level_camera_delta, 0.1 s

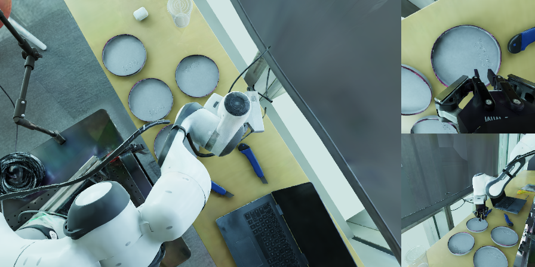R 93 1132 180, 0 100 -2, 16 -2 -99, 26. Camera 1185, 0 99 14, 100 0 0

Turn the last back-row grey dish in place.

R500497474502510500499
